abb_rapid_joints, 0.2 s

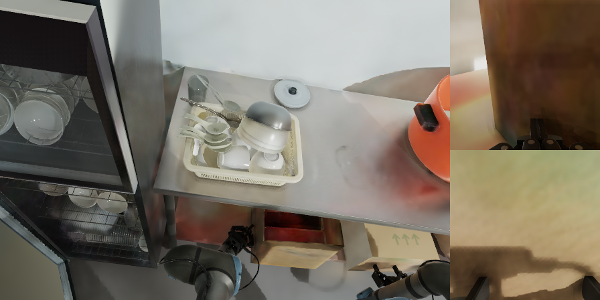R joints -165 -206 -75 57 145 -37, 209 -745 -439, 90 -20 -38, -22 -97 -1, 88. L joints -114 -218 -44 64 63 8, 485 -201 -453, 58 -78 -24, -81 -59 0, 1. Camera 33 172 937, 53 -20 -82, -21 -97 11
T_ROB_R: MoveAbsJ [-164.7,-206.3,-75.0,57.4,144.7,-37.3], vmax, fine, tool0;
T_ROB_R: g_MoveTo 87.6;
T_ROB_L: MoveAbsJ [-114.1,-217.9,-43.7,64.3,62.6,8.3], vmax, fine, tool0;
T_ROB_L: g_MoveTo 0.8;

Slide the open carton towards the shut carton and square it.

T_ROB_R: MoveAbsJ [-163.4,-207.1,-73.9,59.9,143.8,-34.7], vmax, fine, tool0;
T_ROB_L: MoveAbsJ [-115.2,-217.9,-43.0,63.8,63.4,7.8], vmax, fine, tool0;
T_ROB_L: g_MoveTo 0.9;
